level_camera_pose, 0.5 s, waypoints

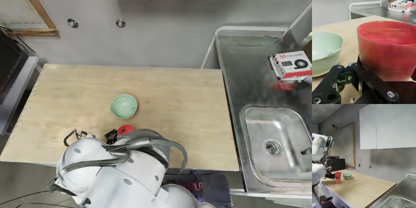R -133 770 219, 71 21 67, 68 0 -73, 70. Camera 855, 0 89 45, 100 0 0
R467693305571521567568500427070

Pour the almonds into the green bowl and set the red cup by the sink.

R473664319543523587590500455030
